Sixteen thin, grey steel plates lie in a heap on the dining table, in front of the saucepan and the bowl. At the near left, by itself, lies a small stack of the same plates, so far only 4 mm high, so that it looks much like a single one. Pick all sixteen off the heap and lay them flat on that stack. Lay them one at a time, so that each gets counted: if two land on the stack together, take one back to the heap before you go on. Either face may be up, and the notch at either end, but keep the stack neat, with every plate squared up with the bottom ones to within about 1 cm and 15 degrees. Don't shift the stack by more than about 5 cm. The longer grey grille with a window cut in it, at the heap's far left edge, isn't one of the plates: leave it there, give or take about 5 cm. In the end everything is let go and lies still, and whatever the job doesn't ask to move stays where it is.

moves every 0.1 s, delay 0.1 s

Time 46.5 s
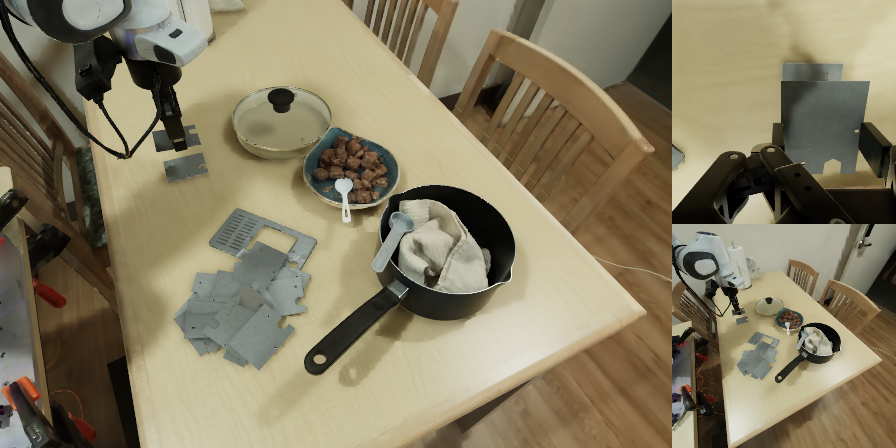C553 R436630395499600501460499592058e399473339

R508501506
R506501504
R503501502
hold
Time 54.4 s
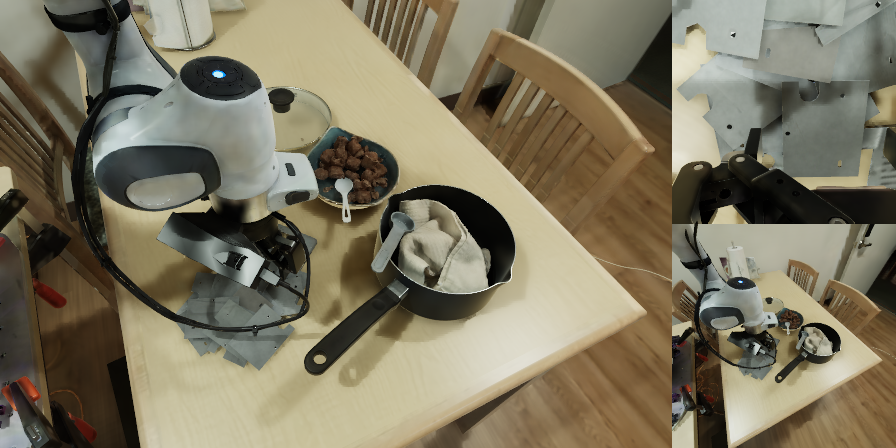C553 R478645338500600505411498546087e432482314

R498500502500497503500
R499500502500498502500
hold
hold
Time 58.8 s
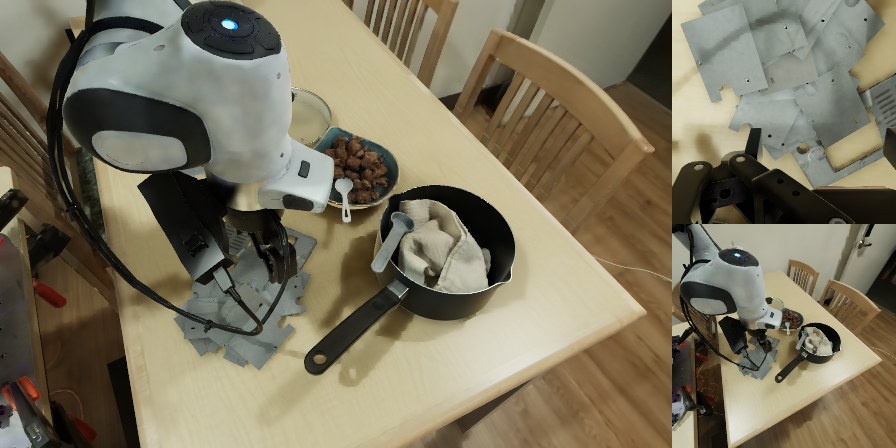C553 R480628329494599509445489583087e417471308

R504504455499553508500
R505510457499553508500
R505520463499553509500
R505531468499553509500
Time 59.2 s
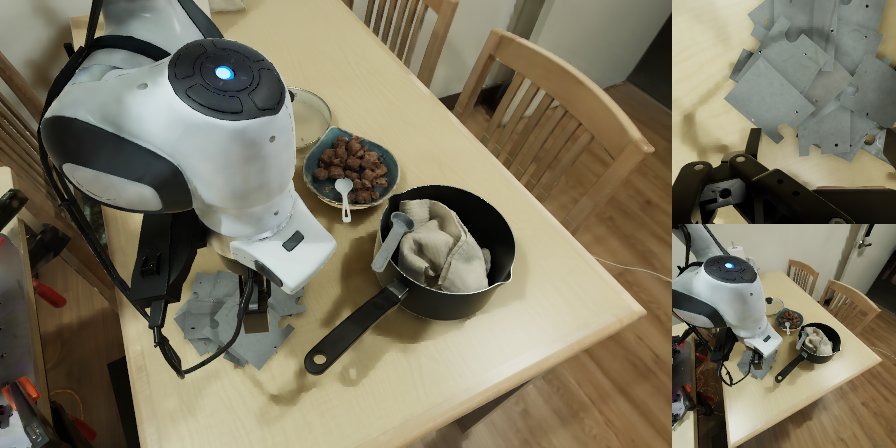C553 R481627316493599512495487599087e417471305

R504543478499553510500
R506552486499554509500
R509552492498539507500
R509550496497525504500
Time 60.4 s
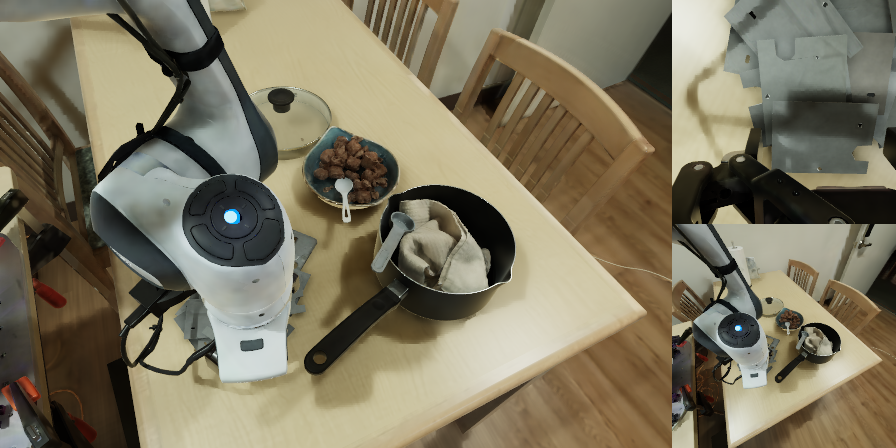C553 R480646310491598518558490581087e433482304

R506510498499503500500
R504508499
R502506499
R501502500
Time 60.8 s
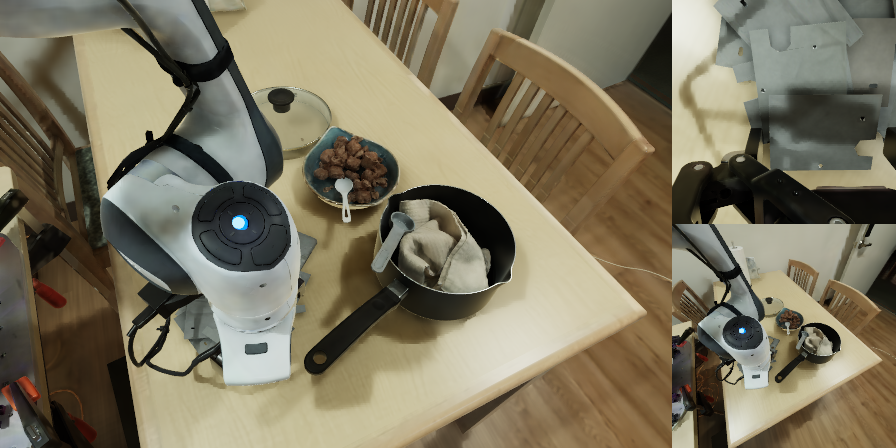C553 R481648309492598517560491579087e434484304

hold
R500497500
R500497499
R499497499
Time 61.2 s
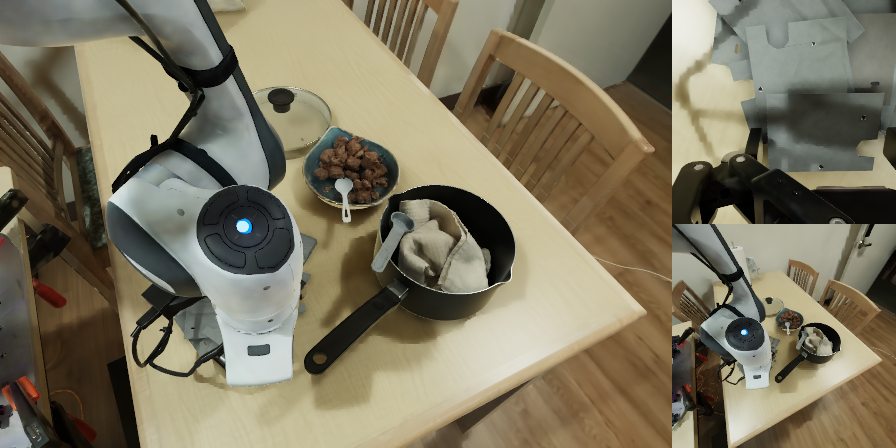C553 R482649309492598517561491579087e435484304

R499497500
R499497500
R499497500
R499497500
R499497500
R499497500500499500475
R498497500500499500475
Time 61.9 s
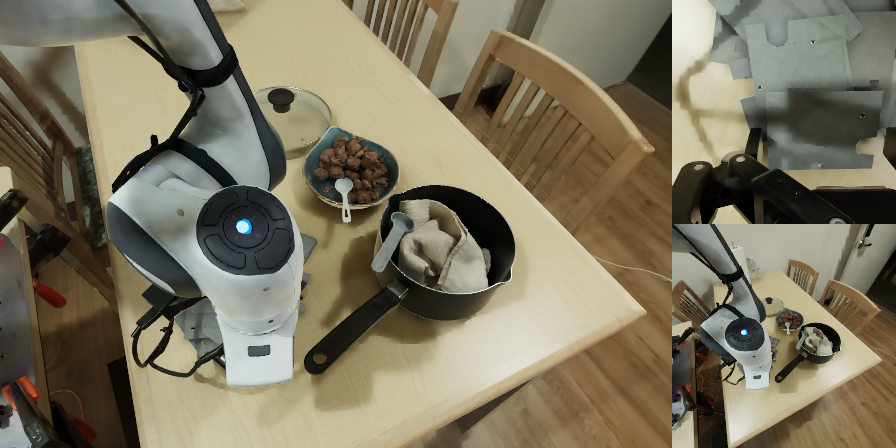C553 R482649309492598517561491579085e435484304

R497498500500499500479
R496499500500499501487
R496500500500499501487
R497500500500499501487
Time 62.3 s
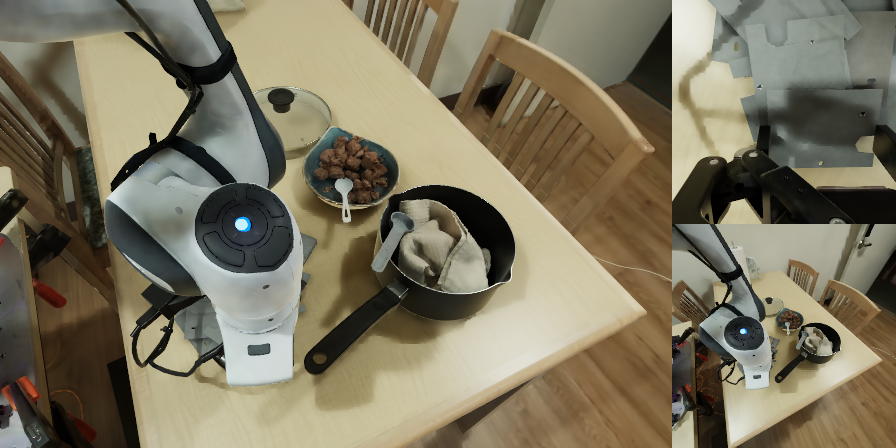C553 R482648309493598517560491579075e435484304

hold
hold
hold
R500492499
R500485498
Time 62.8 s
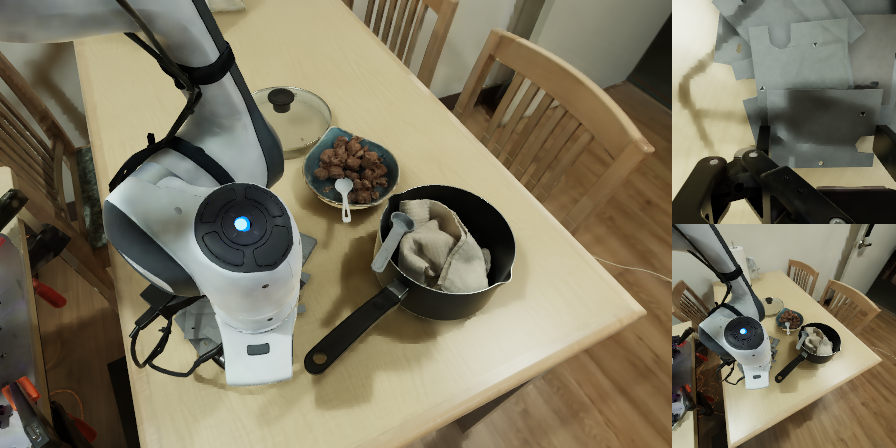C553 R482648309492598517560491580075e434483304

R496472506500490499490
R491461514500480498490
R481462533500467496490
R472466546500457495490
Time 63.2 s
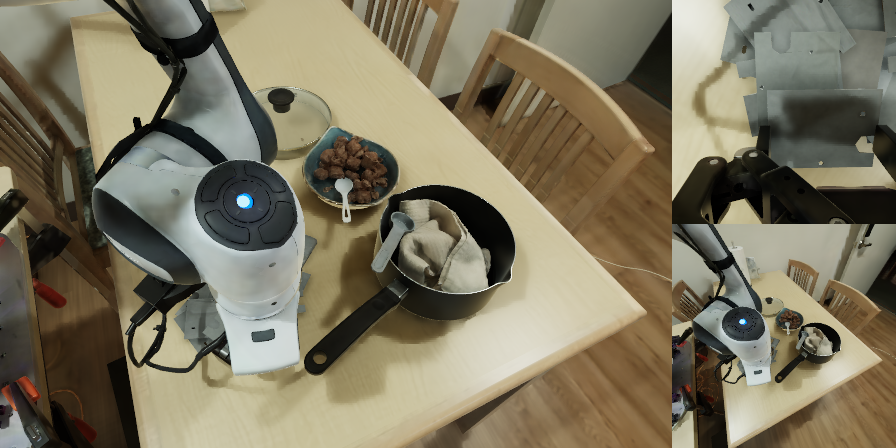C553 R481642312491598516550491586075e430480305

R466476556501452495490
R463485560501450495490
R464492560501449495490
R467496559501448494490
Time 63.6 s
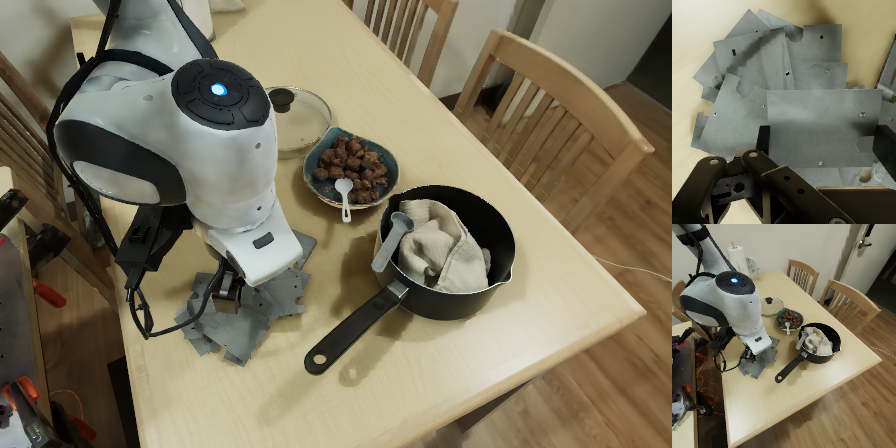C553 R471635329487598512504489599075e421473310

R470498558502448493490
R472499559502449492490
R473499560503449492490
R474499561503449492490
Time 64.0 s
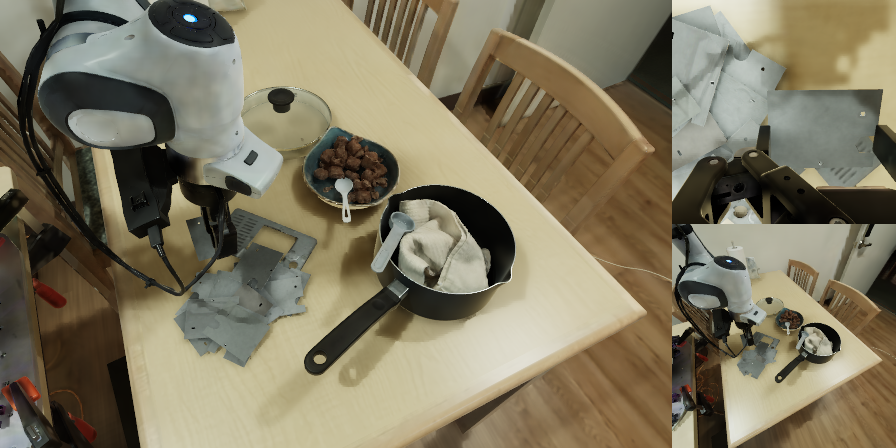C553 R459635347486599505452489587075e416472317

R474499562503448492490
R474499563503448493490
R474500564504448493490
R475501566504449494490
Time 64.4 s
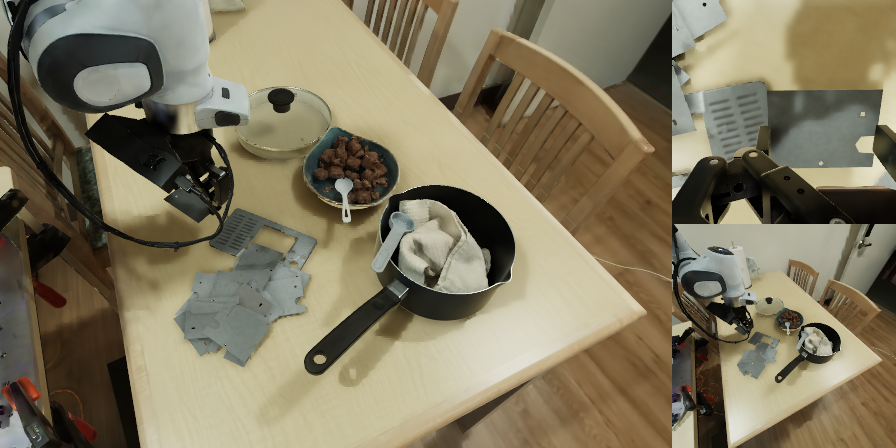C553 R449634364490600500414492550075e413472323

R477505569504449494490
R477510571504449494490
R479520567504451495490
R482530562504454496490
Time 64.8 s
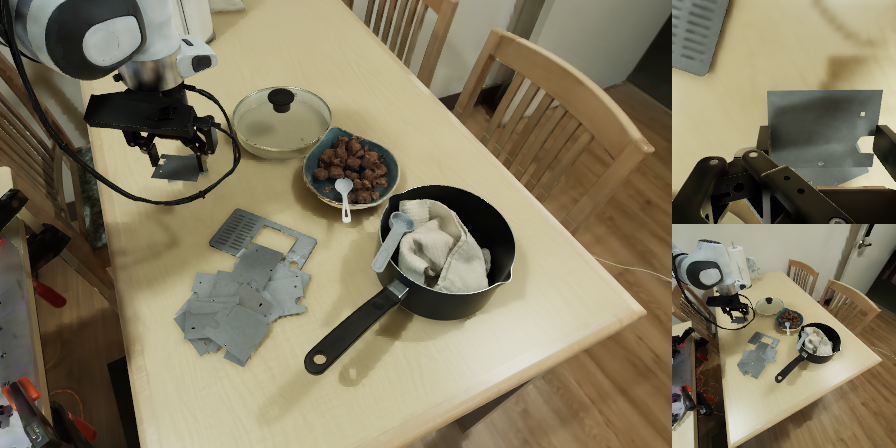C553 R438633381497600498400497499075e409473330

R491537547503466498490
R498541535503477499490
R505537524503487500490
R508531518503493500490
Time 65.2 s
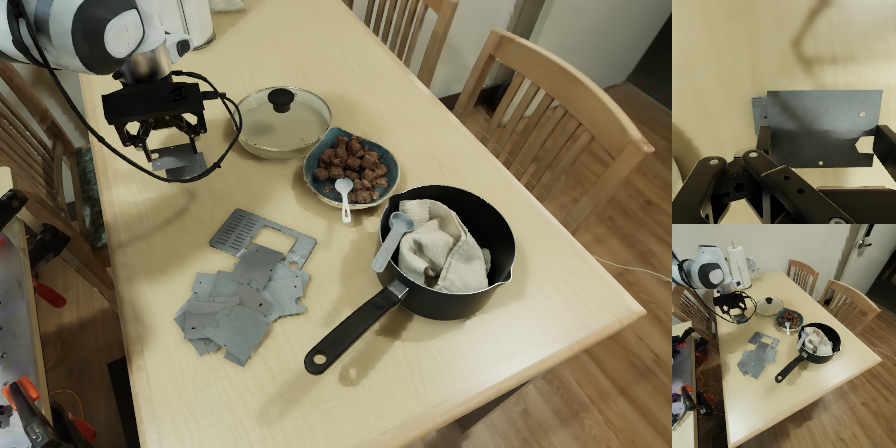C553 R432640392500600498406499466075e411478339

R508523515503496500490
R508516515503497500490
R506512515503498499490
R506509514503498499490
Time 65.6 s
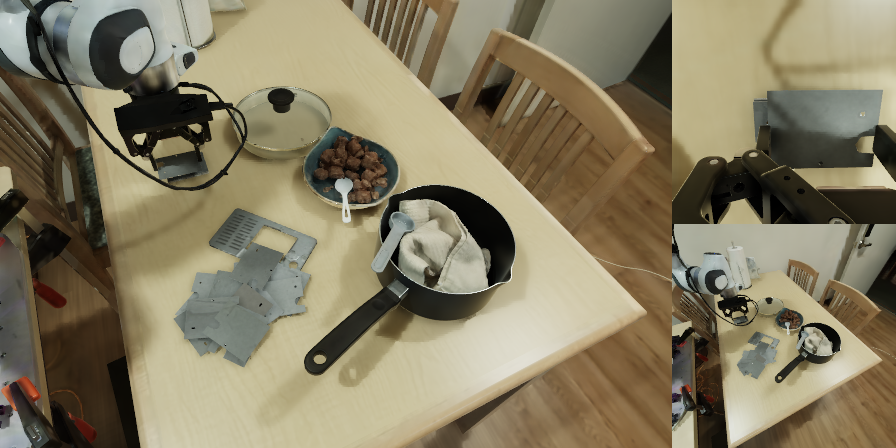C553 R433645392499600497407498463075e414482343

R505508513503498499490
R505508513503499500490
R505508513503499500490
R504508511
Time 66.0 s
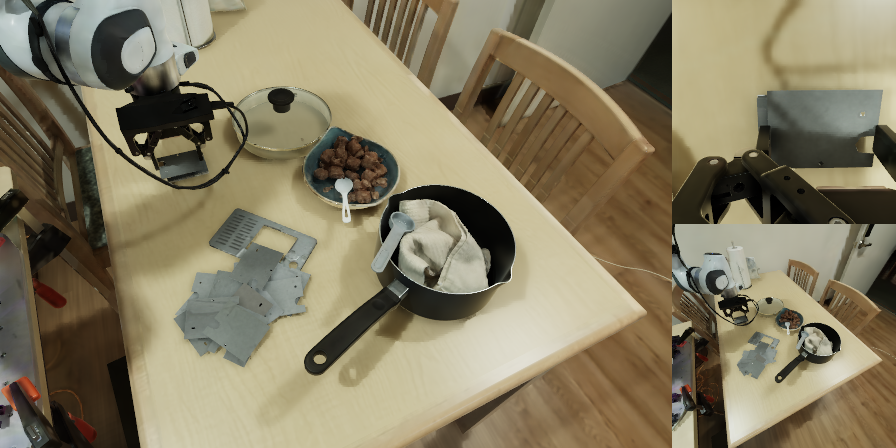C553 R434645394500600498407499462075e414483344

R503507507
R501504504
R500501502
hold
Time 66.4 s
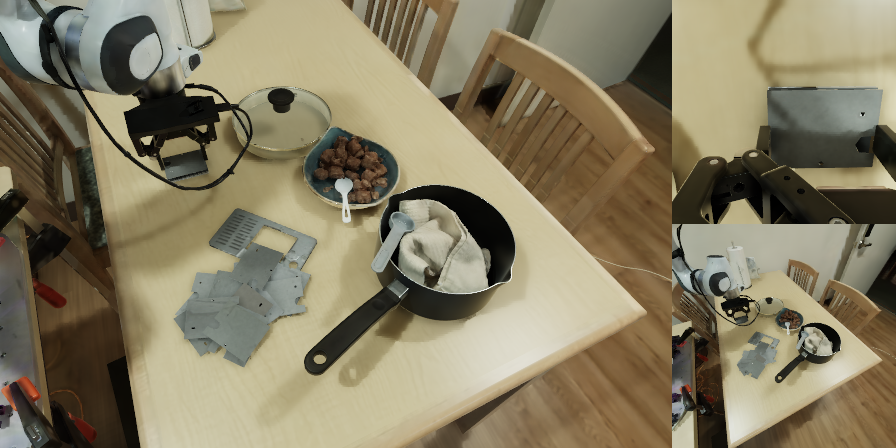C553 R435647396500600500408500461075e415485345

R500497500
R499497499
R499497499
R499497498
R499498498
R499498498
R499498498
R499498498
R499499498
R498501498
R498502498
R498502498
R499502498500500500514
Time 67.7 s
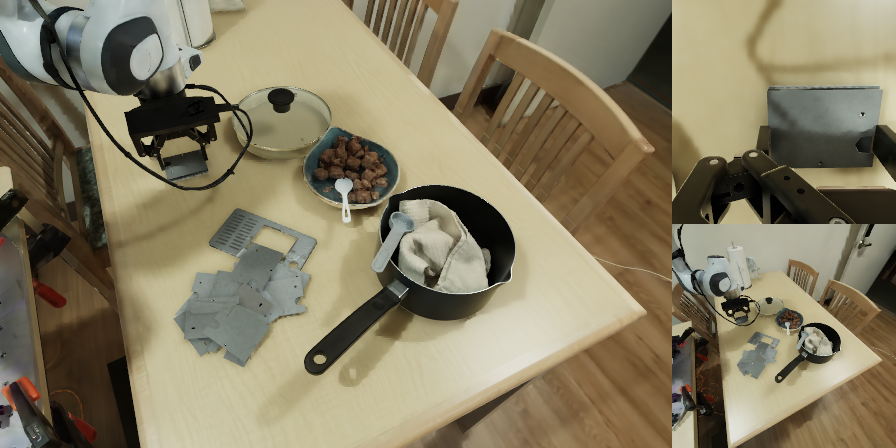C553 R434648396500600500408500461075e415485346

R499502499500500500512
R500499499500500500512
R500495499500500500505
R501483495500505500500
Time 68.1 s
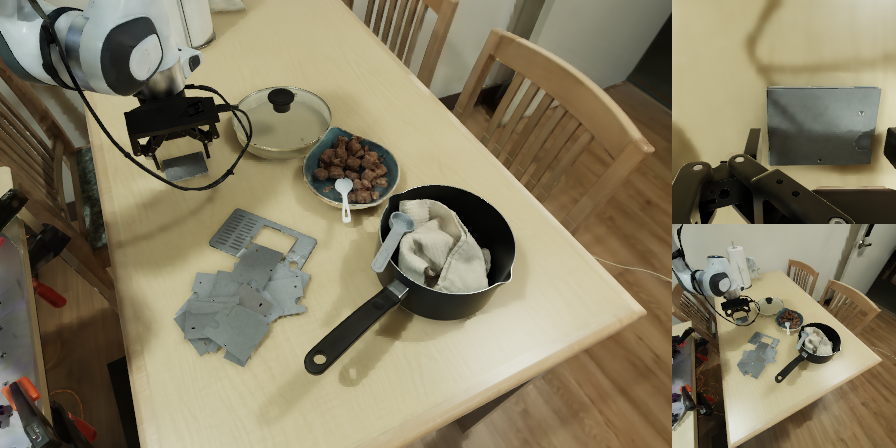C553 R434648396500600500408500461087e415485345

R503471491500510500500
R509464476500523501500
R513462461500535503500
R517469447499543504500
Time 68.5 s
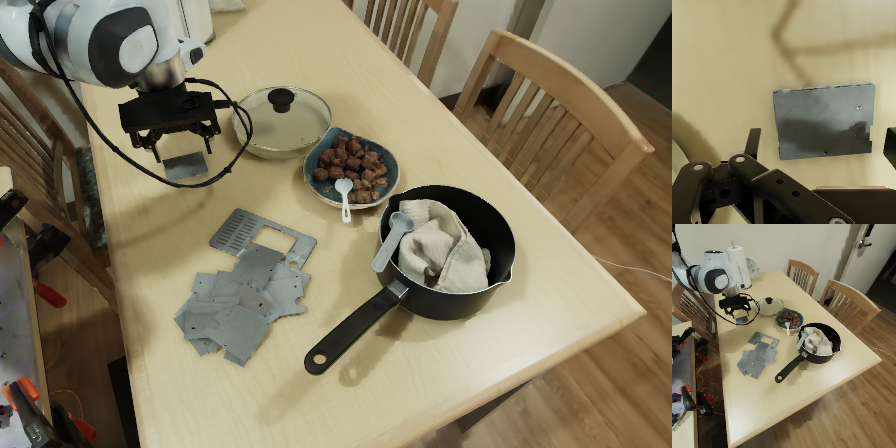C553 R437642394500600502403500474087e413481341

R518476439499546504500
R517484438498548505500
R515490440499548505500
R515493443500548505500
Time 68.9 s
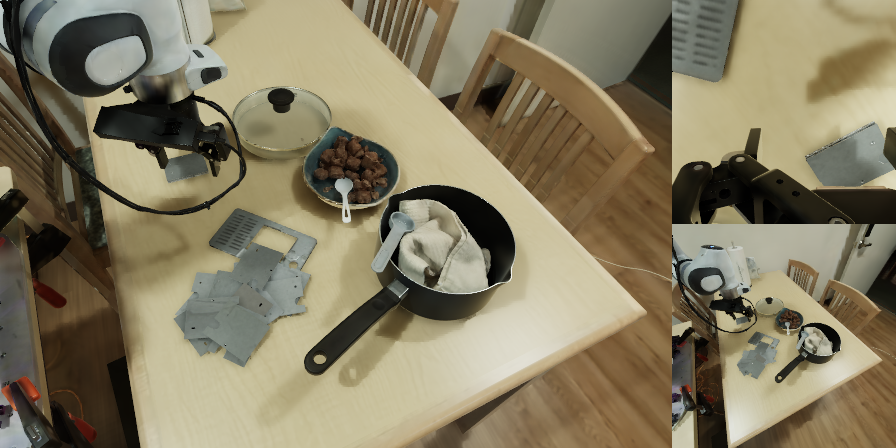C553 R445636377498600502402497519087e412474330

R517495446500548504500
R518496447501549503500
R519497449501549503500
R520497449501549503500
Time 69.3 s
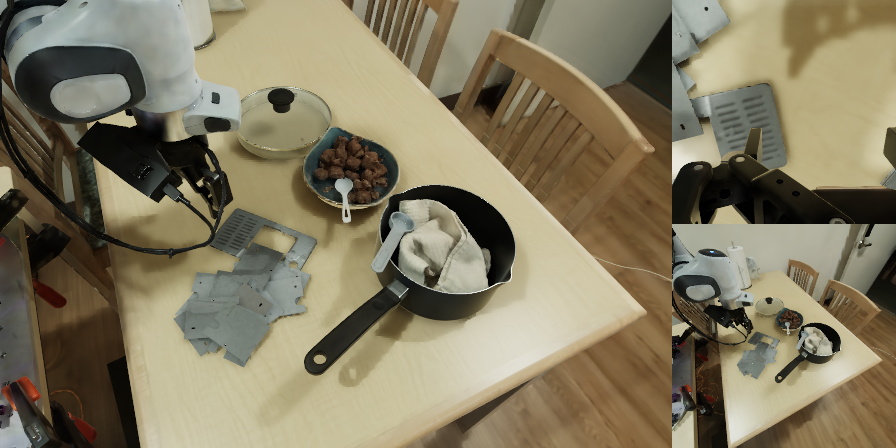C553 R451635358495600504423494563087e413472323

R521498450501549503500
R522498451501549503500
R522498451501548503500
R522499452501548504500
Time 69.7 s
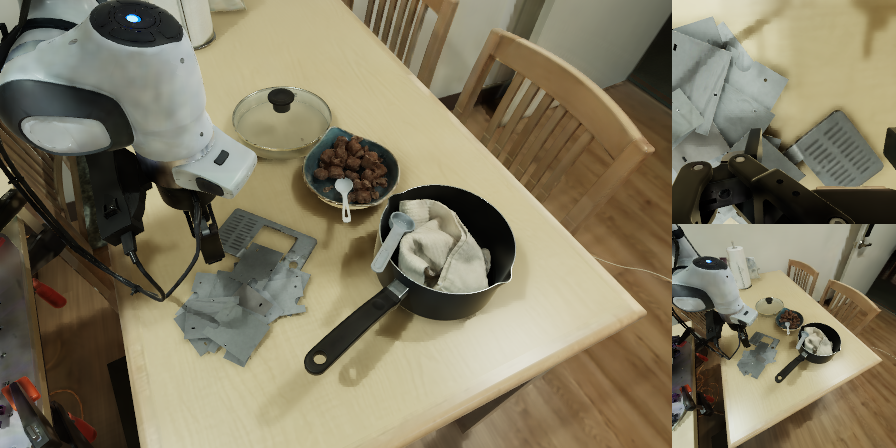C553 R458635341495600507462492592087e415471316

R523499451501548504500
R524503450501549504500
R526506451502549504500
R526514457502547504500
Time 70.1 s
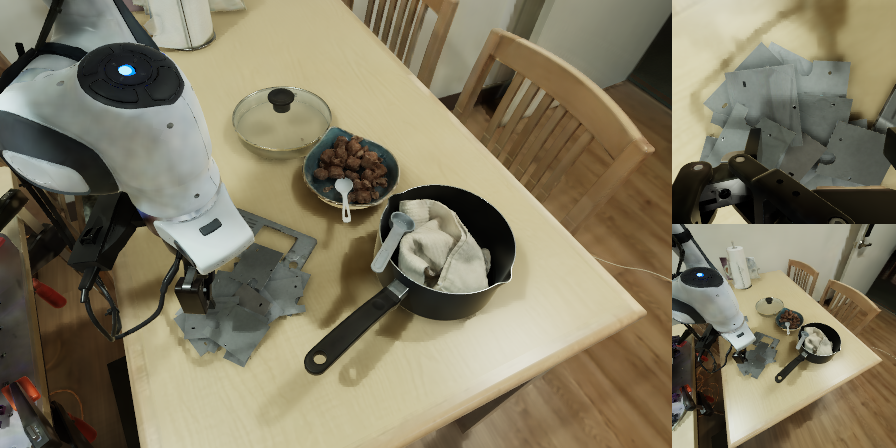C553 R465635324498600509510491599087e417471310

R526523462503545505500
R520531476502532505500
R516536487502519504500
R512534498502510503500
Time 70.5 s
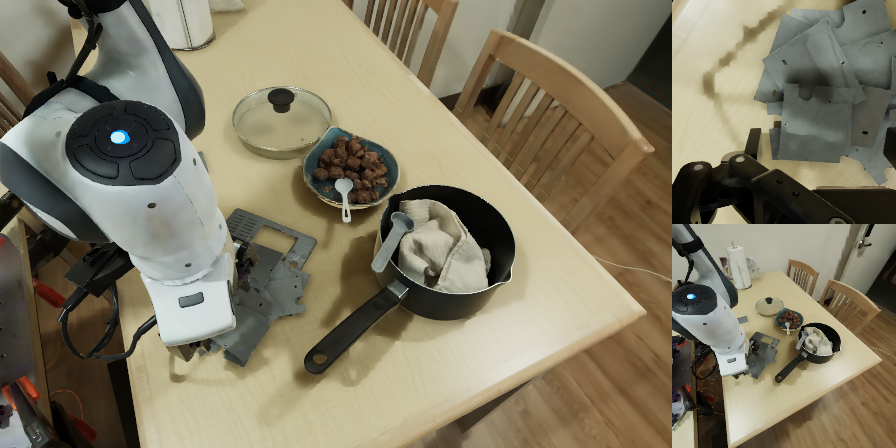C553 R470637311500599511547491588087e421473306

R510529504501505502500
R508522508502503501500
R508516509
R508512508
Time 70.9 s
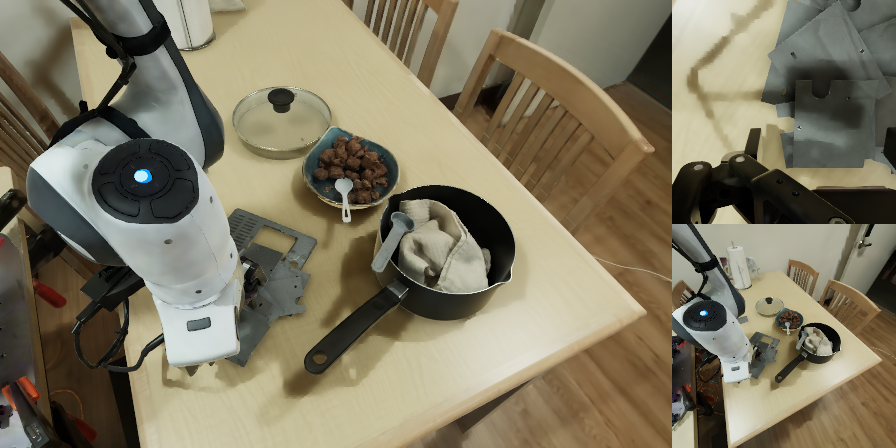C553 R471644309499599511552492585087e428478305

R508509507
R507508506
R507508506
R507508506
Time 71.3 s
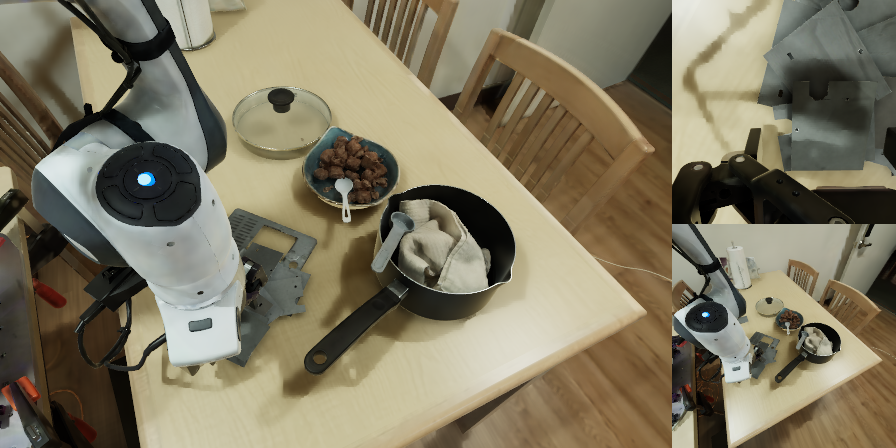C553 R471644310499599511552491585087e429479304

R506507505
R504506503
R502504502
hold
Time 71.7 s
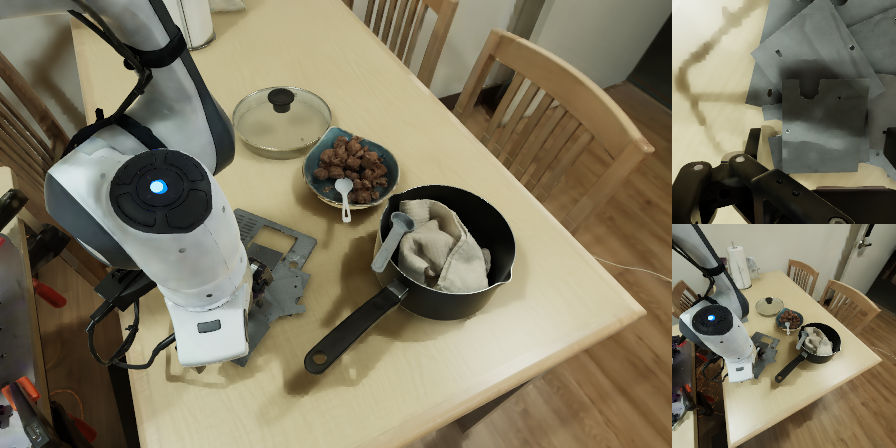C553 R473646311498599513553490584087e431480303

hold
R499498500
R499497499
R499497499
R499497499
R499497499
R499497499
R499497499
R499497499
R499497499500500500460
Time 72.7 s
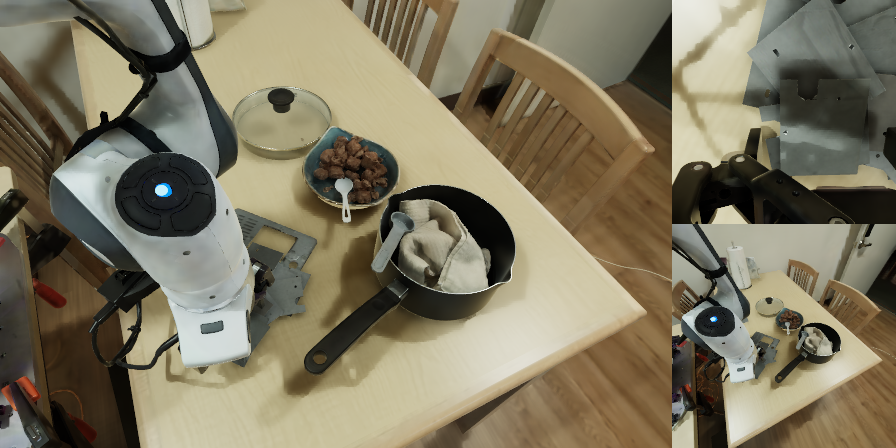C553 R473647311498599513553490584087e432481303

R499497499500500500460
R498498499500500501462
R497499499500500501471
R497499500500500501480
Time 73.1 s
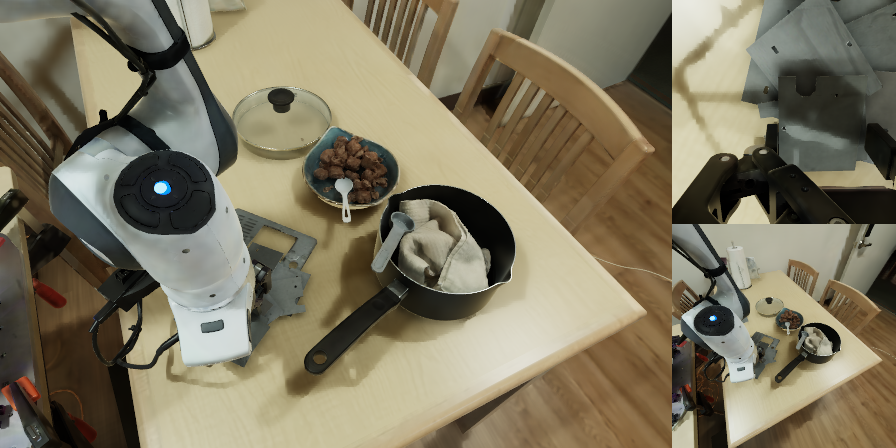C553 R473646311499599513553490584061e431481303

R497500500500500501490
R498500501
R498501501
R499501502
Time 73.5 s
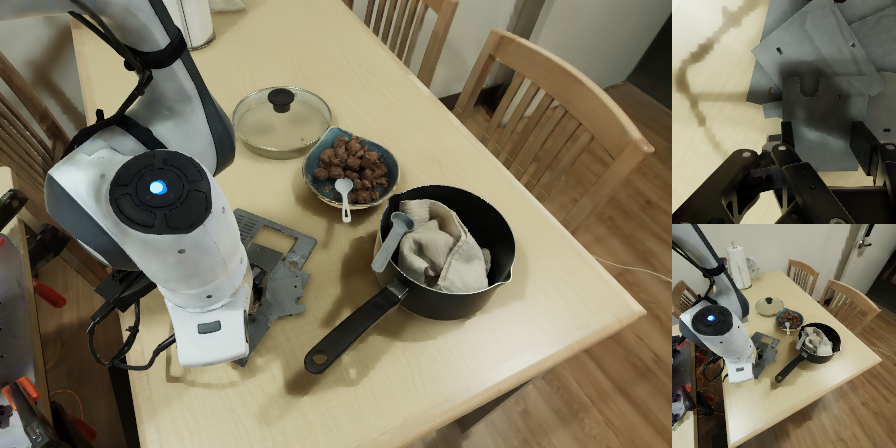C553 R473646310499599512553490584046e431480303

R500501502
R500501502
hold
hold
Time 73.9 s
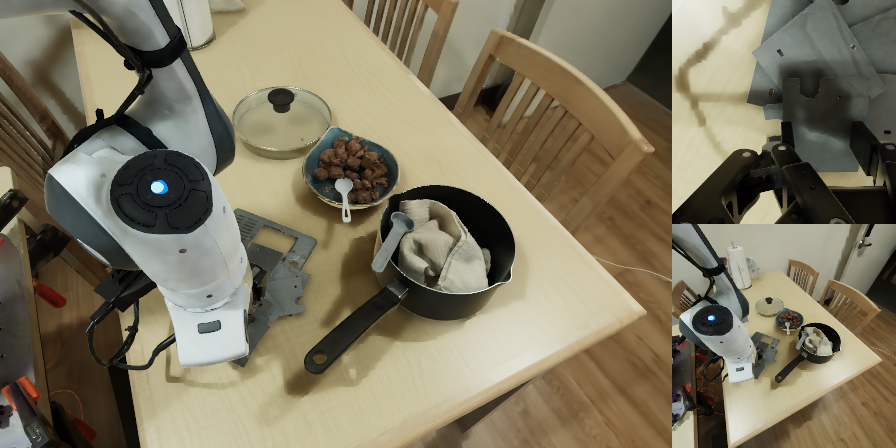C553 R472646311498599512553490584046e431480303

hold
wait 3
R501500501500500500540
R501499501500500500540
R502492499500500500538
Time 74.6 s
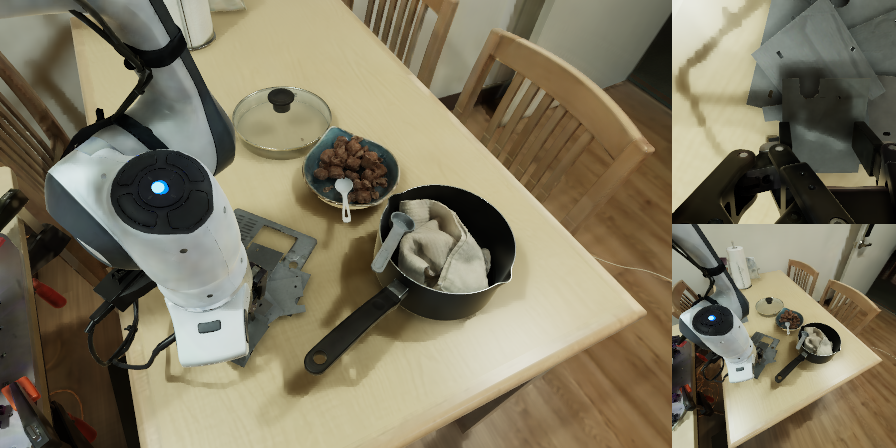C553 R472646311498599513553490585053e430480303

R502485497500500500529
R503477496499501499521
R503471495499501499512
R500474496
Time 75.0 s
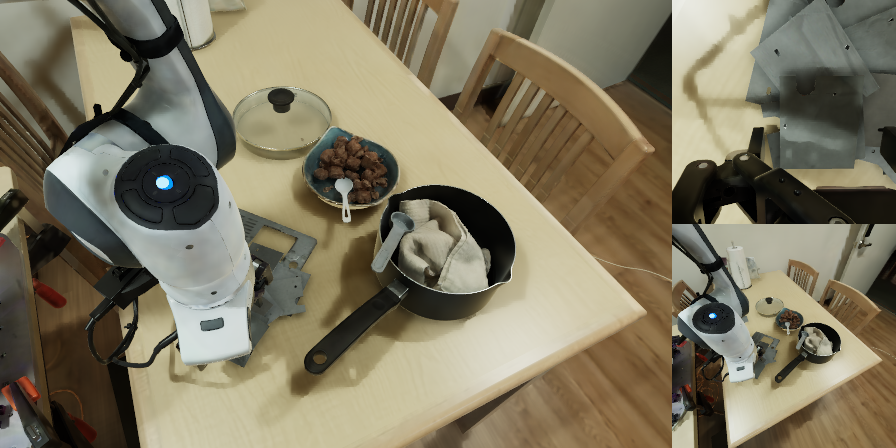C553 R473644311497599513553491585086e428478305

R497479497
R495486497
R495492496
R495495496
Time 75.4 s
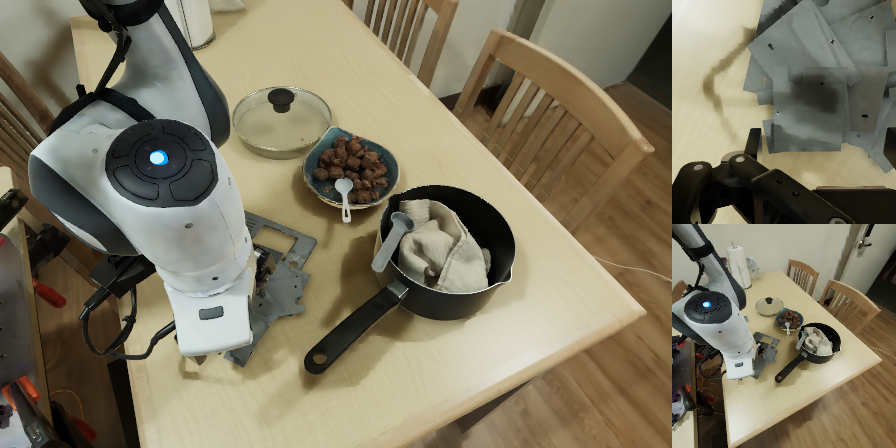C553 R474638311498599513553490584087e424475306

R496497496
R497497496
R497497496
R498497497
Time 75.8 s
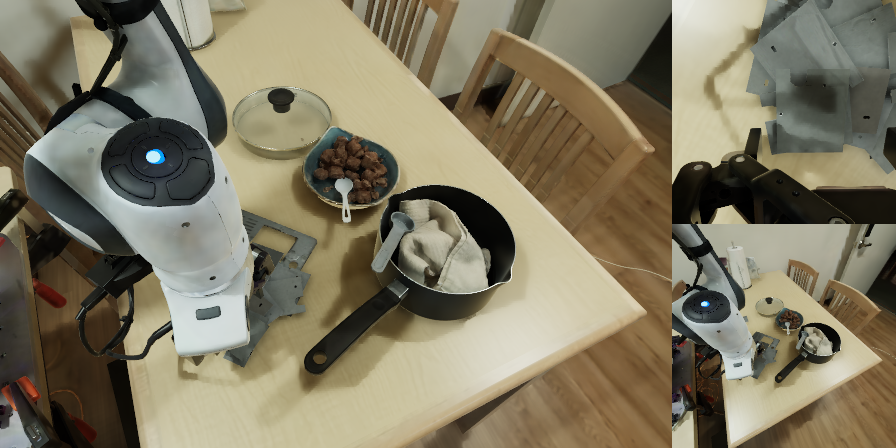C553 R473638311497599513553491584087e423474306

R499497498
R500498499
hold
hold
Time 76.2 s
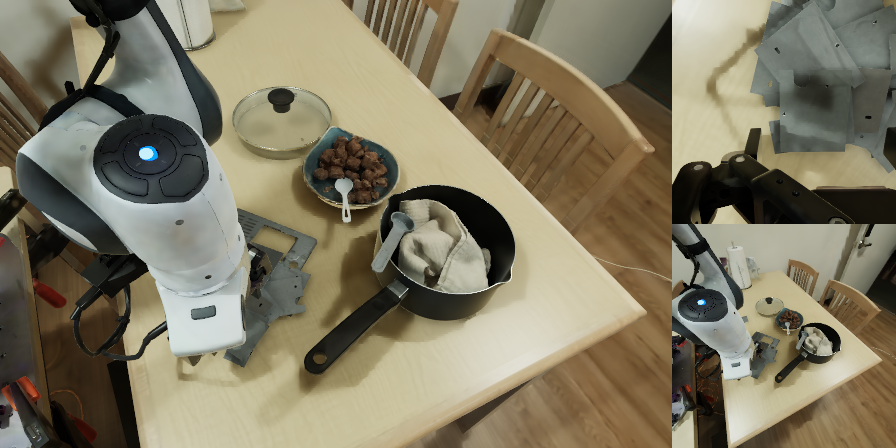C553 R472637310498599512553491584087e422474306

hold
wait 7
R501494500500492499500
R500487500499484499500
R501478508499470498500
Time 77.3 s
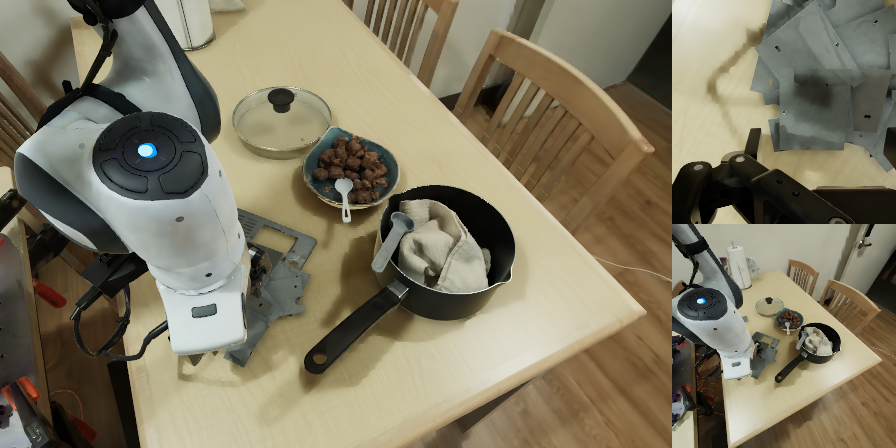C553 R473637310498599512550491586087e421473306

R500470516498459498500
R498471528499452499500
R498474536499450499500
R497482539498448499500
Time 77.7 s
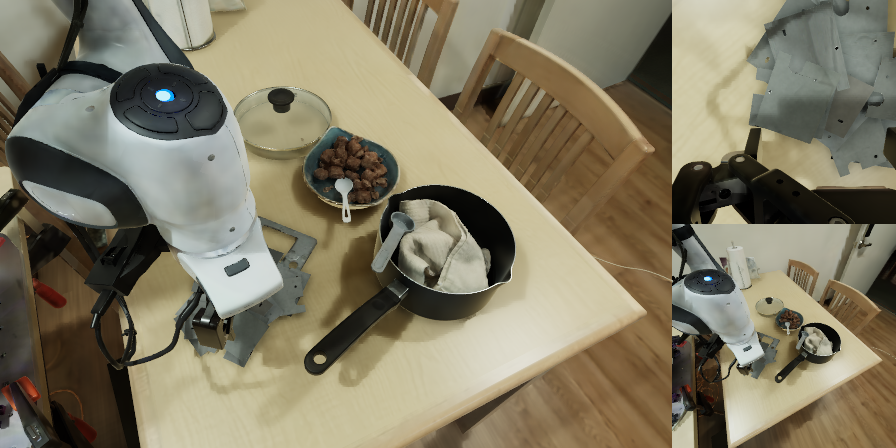C553 R475631315497600507514493599087e417471307

R498489539498448500500
R499497538497447500500
R502503538497447500500
R504513536497447500500
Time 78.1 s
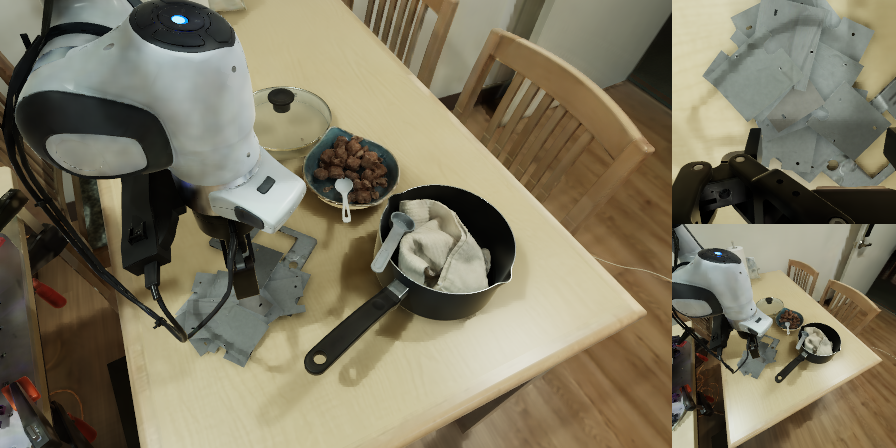C553 R474628327498600502463497593087e413469311

R506522534497448501500
R507534527497448501500
R509543521497447500500
R509545513499461500500
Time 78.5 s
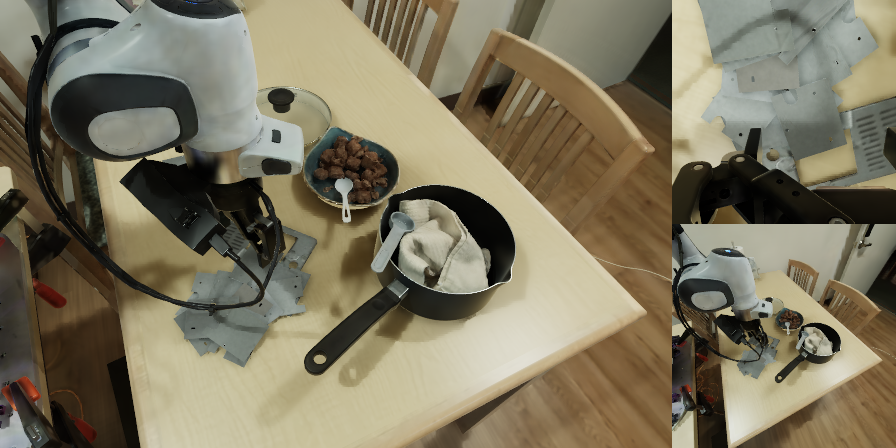C553 R474632337499600497421501561087e417472315

R509545507499476500500
R510536501500487500500
R511528499500492500500
R511519499500495500500
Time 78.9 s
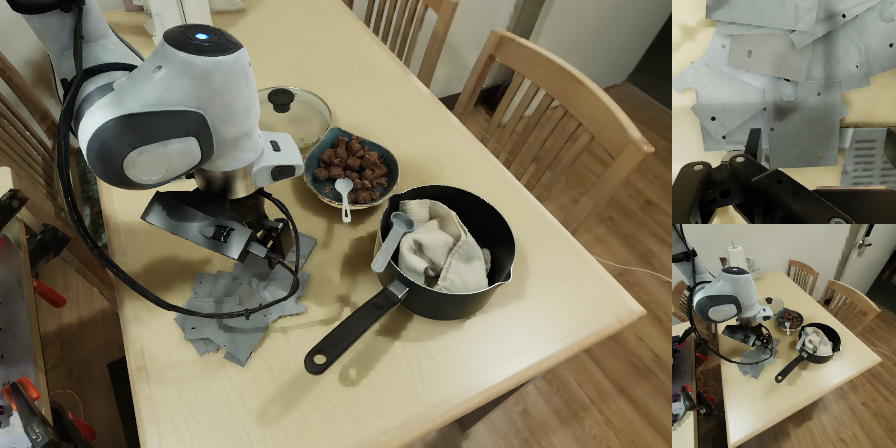C553 R473642339500600497409501541087e426478319

R511513499499496500500
R510508500499497500500
R509506500500497500500
R508505500500497500500
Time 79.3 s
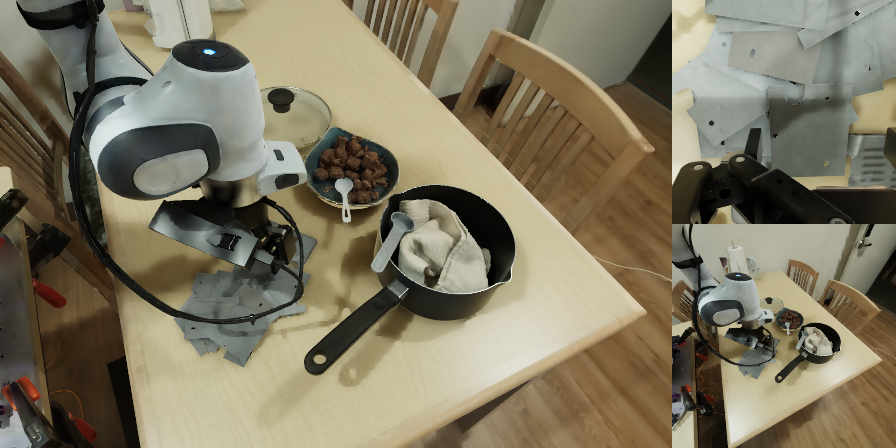C553 R474645339500600497408501540087e428481320

R507505499500497500500
R507505499500497500500
R506505499
R505504499
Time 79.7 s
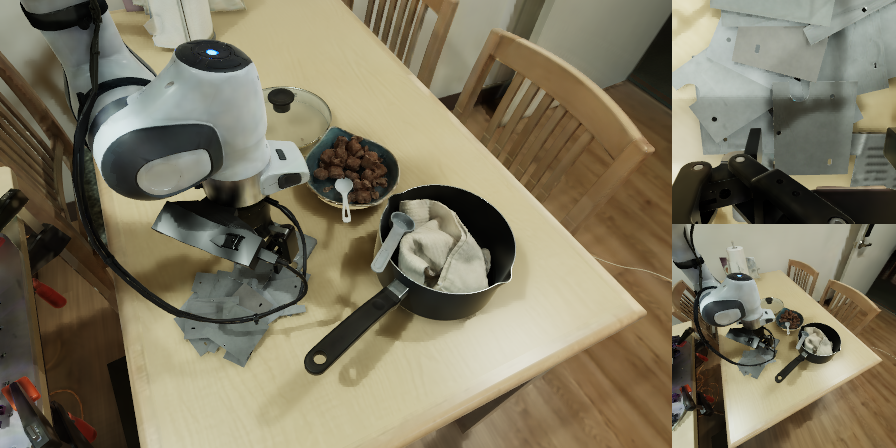C553 R475645339500600497408501538087e429481320

R503503499
hold
hold
hold
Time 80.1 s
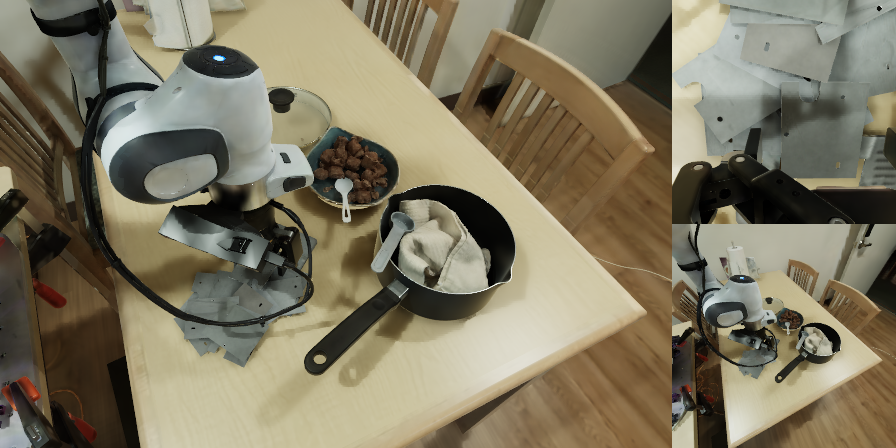C553 R476647339500600496407501537087e430483320

R499498500
R499498500
R499498501
R499498501
R499498501
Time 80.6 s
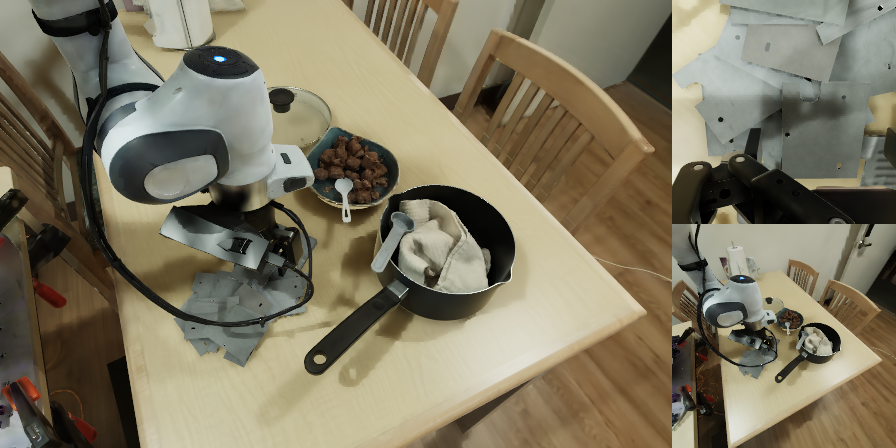C553 R476647339500600496407501537087e430483320

R498498501
R498498501
R498498501500500500460
R498498501500500500460
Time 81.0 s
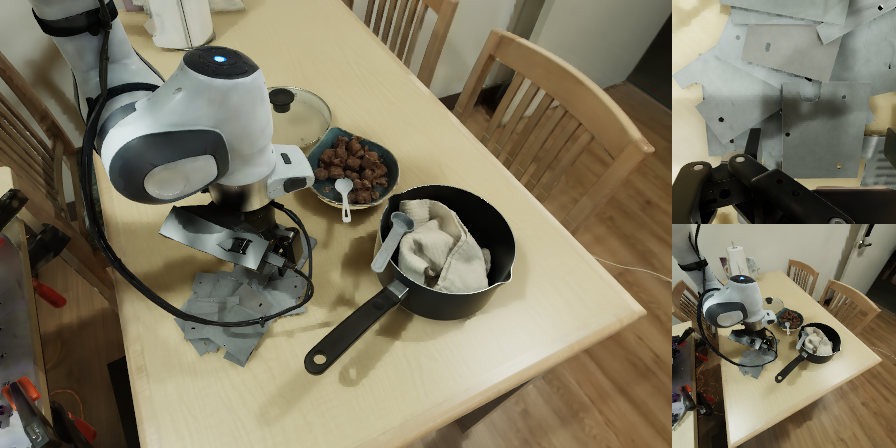C553 R476647339500600496407501537086e430483320

R498498501500500500461
R498498501500500500470
R498498501500500500479
R498498500500500500487
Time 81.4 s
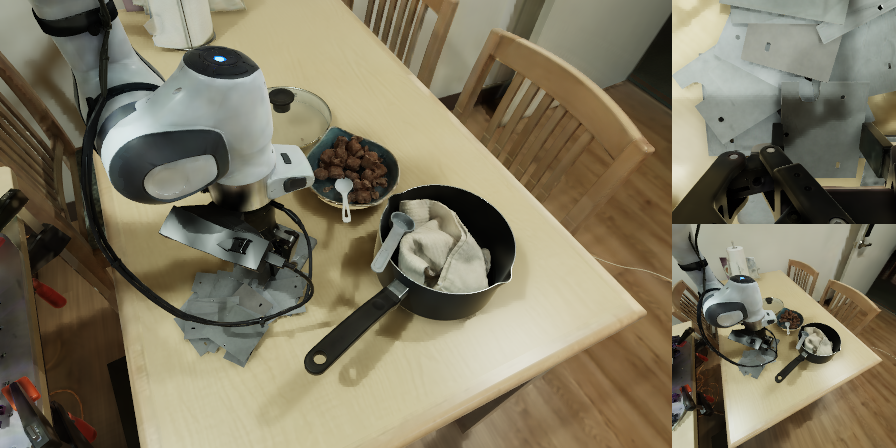C553 R476647339500600496407501537058e430483320

R498498500500500500487
R498498500500500500487
R499498500
hold
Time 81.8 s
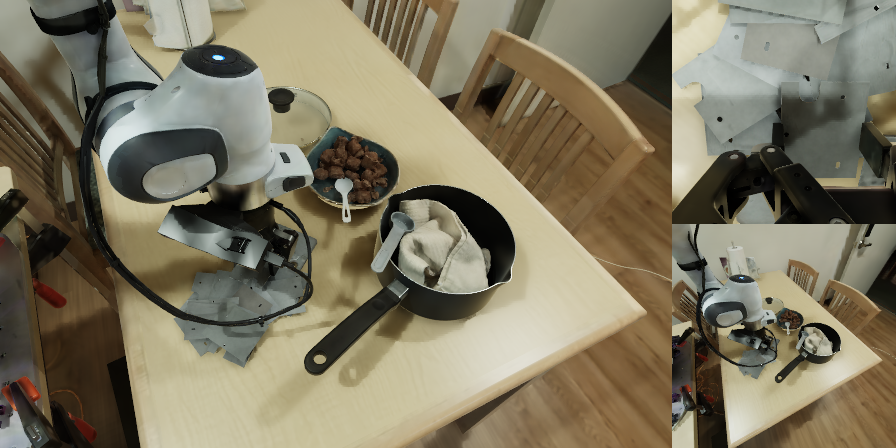C553 R476646339500600497407501537058e430482320

hold
hold
R500494500
R500489501
R495477507500504500490
